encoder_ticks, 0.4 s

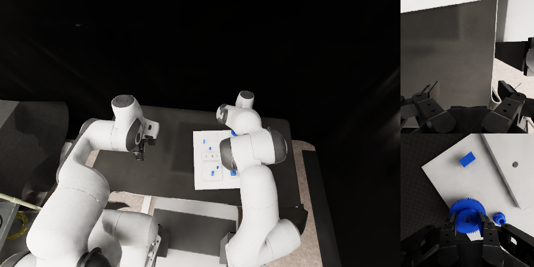R joints 24 40 -21 -103 20 140 60, 655 -200 55, 2 -1 -100, -93 38 -2, 31. L joints 0 -40 0 -153 0 112 45, 327 250 316, -2 -1 -100, -100 0 2, 85. Camera -81 -23 1156, 53 4 -85, 10 -100 2
2320,2501,1811,881,2274,3639,2726,31,2052,1588,2050,302,2043,3322,2563,85

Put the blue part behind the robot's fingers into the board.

2414,2394,1787,743,2293,3694,2935,0,2052,1588,2050,302,2043,3322,2563,85
